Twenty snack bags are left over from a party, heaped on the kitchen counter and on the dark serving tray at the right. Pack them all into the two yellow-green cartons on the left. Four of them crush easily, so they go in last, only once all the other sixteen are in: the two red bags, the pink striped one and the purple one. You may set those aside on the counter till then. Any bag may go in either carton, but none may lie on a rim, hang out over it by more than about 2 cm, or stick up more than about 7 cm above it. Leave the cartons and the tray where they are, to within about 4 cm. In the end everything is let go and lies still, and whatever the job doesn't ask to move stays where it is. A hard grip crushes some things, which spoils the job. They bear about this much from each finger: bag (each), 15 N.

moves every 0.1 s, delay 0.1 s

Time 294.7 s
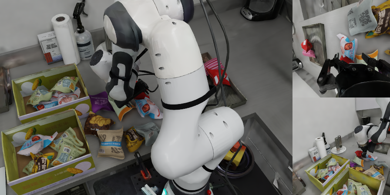C550 R494754459544589513418546466088e503599398

R503514501
R502516502
R502518502
R502519502
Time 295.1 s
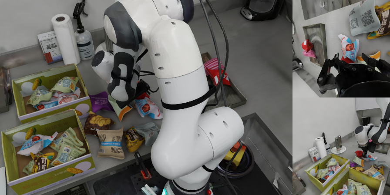C550 R496755459545588513419547465088e503599398

R501518503
R500518503
R500518504
R500519505
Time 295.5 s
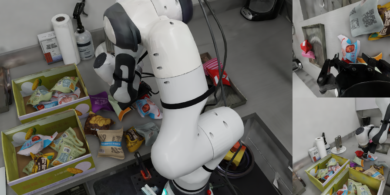C550 R497757459545588513419546465088e502601399

R501519506
R501520507
R501520507
R500520507
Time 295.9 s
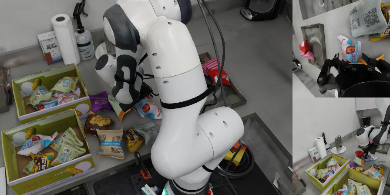C550 R499759459545588512419546465088e502602400

R500521507
R500521507
R501521507
R501521507
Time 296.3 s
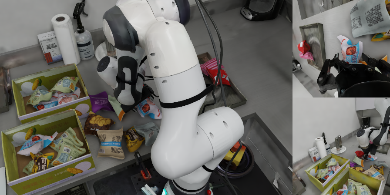C550 R500762459545588513419546465088e501604402

R501520507
R501520506
R501520506
R501521506
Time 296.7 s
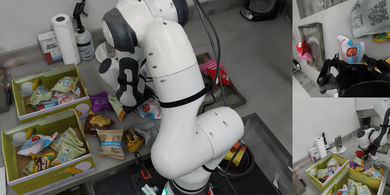C550 R501765460545588513419546465088e501606403

R501521507
R499518506
R498515506
R497513505
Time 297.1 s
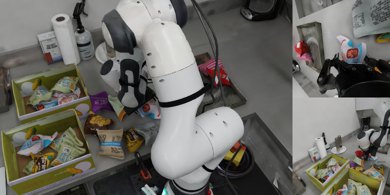C550 R502767460545588512419546465088e500608404

R497512505
R497511505
R497511505
R498511504
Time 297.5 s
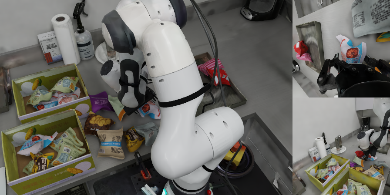C550 R502768460545589513418546465088e500609405

R499508503
R499505501
hold
hold
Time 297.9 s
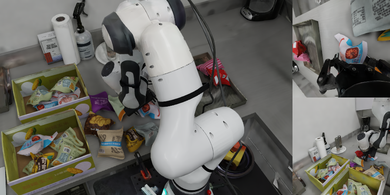C550 R502771461544589513418546466088e500611406

R499498499
R499498499
R499498498
R499498498
R500498499
R500497499
R501497499
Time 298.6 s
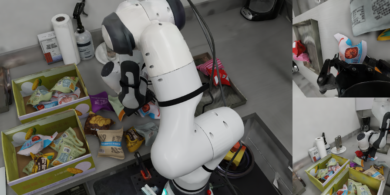C550 R501771462544589513418545466088e500611406

R501497499
R501497499
R501497499
R501498499
R501498499
R501498498
R501499498
R501499498
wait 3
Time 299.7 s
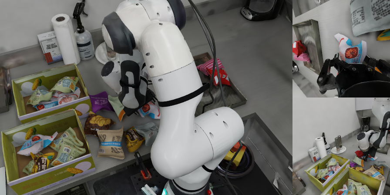C550 R501770461544589513418545466088e500611406

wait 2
R500500500499500500495
R501499500499500500495
R501499500499499500495
R501499501
R500500500499499499494
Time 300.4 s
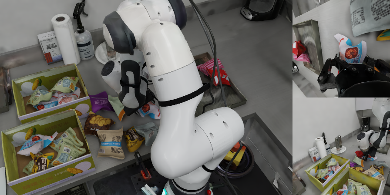C550 R501770461543589512417545466082e500610406

R500500500499499499494
hold
hold
hold
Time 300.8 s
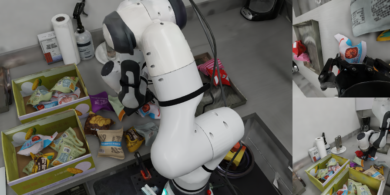C550 R501770461544589512418545465076e500610406

hold
R500501501500500500506
R500500501500501500506
hold
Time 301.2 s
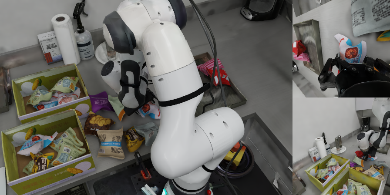C550 R502770461544589512418545465080e500610406

hold
R499501501500500500493
R500501501500500500493
hold
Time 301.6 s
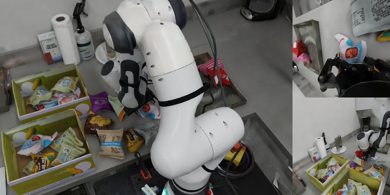C550 R502770461544589512418545465078e500610406

hold
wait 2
R500501500500500500506
R500501500500500500506
hold
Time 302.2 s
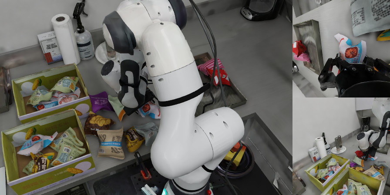C550 R501770461544589512418545465079e500610406

hold
R500501500500500500493
R500501500500500500493
hold
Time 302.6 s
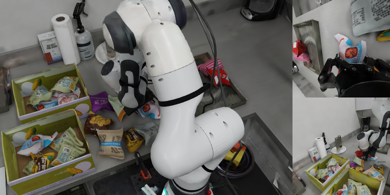C550 R501770461544589512418545465077e500610406

hold
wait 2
R500501500500500500506
R500501500500500500506
hold
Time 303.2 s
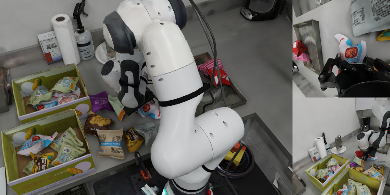C550 R501770461544589512418545465078e500610406

hold
R500501500500500500493
R500501500500500500493
hold
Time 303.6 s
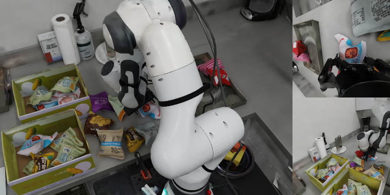C550 R502770461544589512418545465076e500610406

hold
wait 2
R499500500500500500506
R499500501501500500506
hold
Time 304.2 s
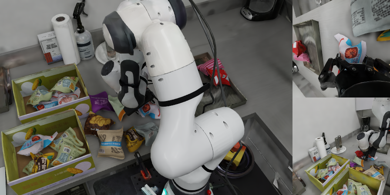C550 R502770461544589512418545465078e500610406

hold
R499500501501500500493
R499500501501500500493
hold
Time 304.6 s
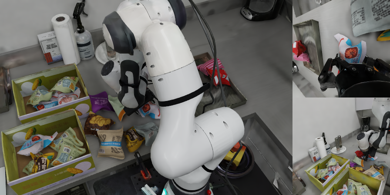C550 R502770461544589512418545465076e500611406

hold
hold
hold
hold
hold
